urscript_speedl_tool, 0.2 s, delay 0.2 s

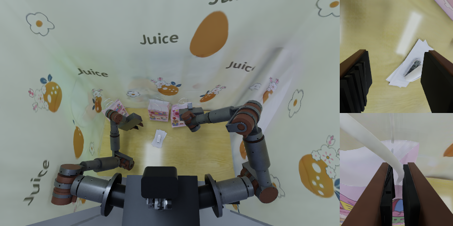R 138 1021 481, 1 70 72, 99 -8 7, 6. L -215 1191 411, 48 88 2, 81 -46 36, 37. Camera 1309, 1 92 40, 100 -1 0

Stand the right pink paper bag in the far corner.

speedl(in_tool([-0.069, 0.122, 0.023, -0.25, -0.20, 0.20]), a=5) # right
rq_move(248) # right
speedl(in_tool([0.000, 0.000, 0.000, 0.00, 0.00, 0.00]), a=5) # left
rq_move(130) # left
